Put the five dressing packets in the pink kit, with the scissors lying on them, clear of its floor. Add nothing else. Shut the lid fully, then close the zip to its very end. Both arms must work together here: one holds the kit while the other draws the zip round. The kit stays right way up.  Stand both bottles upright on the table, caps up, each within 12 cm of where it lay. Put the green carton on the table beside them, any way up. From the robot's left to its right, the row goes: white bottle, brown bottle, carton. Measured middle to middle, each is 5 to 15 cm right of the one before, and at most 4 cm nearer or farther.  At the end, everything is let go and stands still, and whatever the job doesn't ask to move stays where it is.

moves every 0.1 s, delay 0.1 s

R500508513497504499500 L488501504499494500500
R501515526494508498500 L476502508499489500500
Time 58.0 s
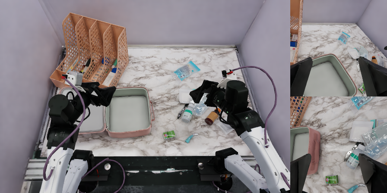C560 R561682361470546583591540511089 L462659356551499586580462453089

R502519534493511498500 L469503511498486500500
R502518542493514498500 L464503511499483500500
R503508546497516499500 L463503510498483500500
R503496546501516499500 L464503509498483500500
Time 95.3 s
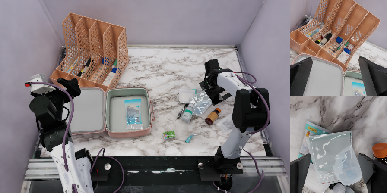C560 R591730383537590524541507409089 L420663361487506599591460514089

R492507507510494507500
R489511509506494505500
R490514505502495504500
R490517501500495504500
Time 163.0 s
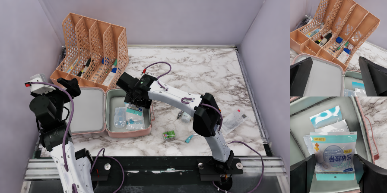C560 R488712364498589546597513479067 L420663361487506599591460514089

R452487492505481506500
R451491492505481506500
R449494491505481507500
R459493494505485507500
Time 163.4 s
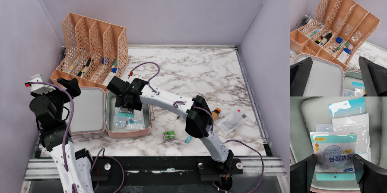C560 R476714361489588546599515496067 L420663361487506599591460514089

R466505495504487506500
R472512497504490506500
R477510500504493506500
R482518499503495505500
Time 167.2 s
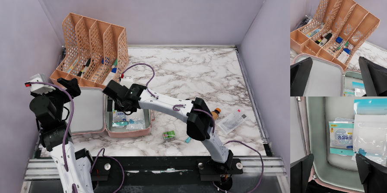C560 R472707356474584548597524511079 L420663361487506599591460514089

R545469484501498499500
R544484484499498497500
R544493485499498496500
R540494488499498496500
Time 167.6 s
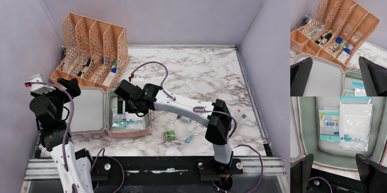C560 R485703350476586546597520513079 L420663361487506599591460514089

R541492489499498497500
R541489490499498498500
R538490492
R539492492499499498500
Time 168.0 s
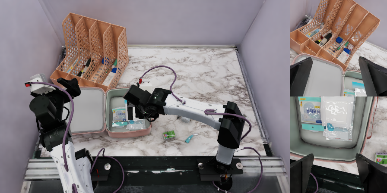C560 R497705344480588543598515516079 L420663361487506599591460514089

R540495491499499498500
R536497492499499498500
R537502492499499497500
R536505492499499498500
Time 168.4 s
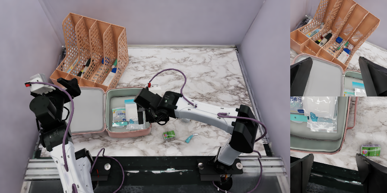C560 R507707340482590540598511518079 L420663361487506599591460514089

R533508493499499498500
R532512493499499498500
R527513495500499499500
R527516495500499499500
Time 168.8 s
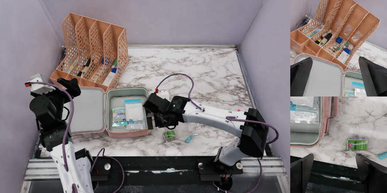C560 R518714336487592536598505520079 L420663361487506599591460514089

R519510498
R514507501501500501500
R510505503501500502500
R510507502500501501500
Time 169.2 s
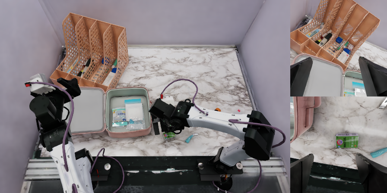C560 R525720333490593534597502522079 L420663361487506599591460514089

R510506502500501500500
R507503503
R506501503501501501500
R506501503
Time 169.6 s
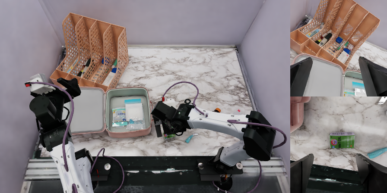C560 R528724332493594533597500523079 L420663361487506599591460514089

R506499504500501501500
R506500504
R506499504
R504498503
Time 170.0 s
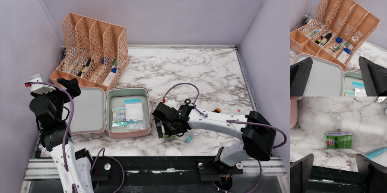C560 R529726331494595531597499524079 L420663361487506599591460514089

R502496504
R500493506502502502500
R500493505502502502500
R501493505502502502500
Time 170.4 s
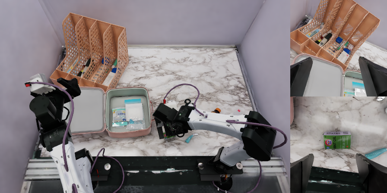C560 R530727331494595531597499524079 L420663361487506599591460514089

R501493505502502502500
R501493505501502502500
R501495504
R500497503
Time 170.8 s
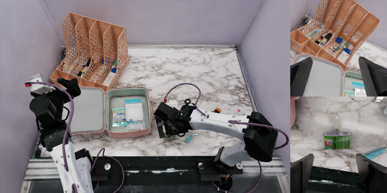C560 R530726332493594532597500523079 L420663361487506599591460514089

hold
hold
hold
hold
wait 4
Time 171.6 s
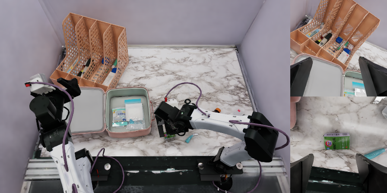C560 R530725332492594533598501522079 L420663361487506599591460514089

hold
hold
hold
R502514499
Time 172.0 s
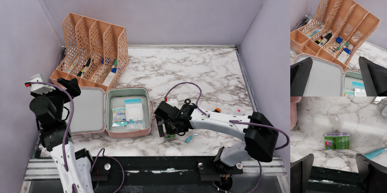C560 R530725332492594533598500522079 L420663361487506599591460514089

R503527499
R503534499
R504539498
R500532500
R497525502
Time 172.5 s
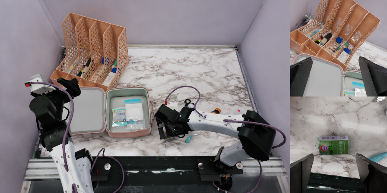C560 R531733332494595531598499522079 L420663361487506599591460514089

R497519502
R499516500
R501513499
R502511498
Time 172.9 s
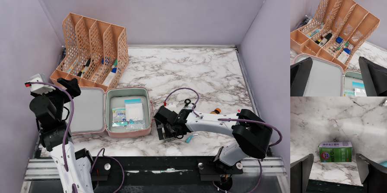C560 R530736333492594533598500522079 L420663361487506599591460514089

R503510498500500499494
R504510497499500499494
R504510497499500499488
R504509497499500499488
